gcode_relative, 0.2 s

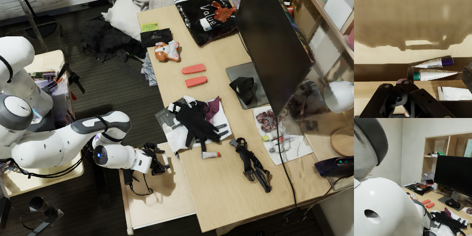R 466 -376 -14, 65 0 -76, 1 100 1, 69. Camera 400 -790 1202, 13 43 -89, 95 -31 -1

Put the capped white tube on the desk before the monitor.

G91 G1 X-2.0 Y4.1 Z46.6 A0.1 B5.7 C0.3 S53.6
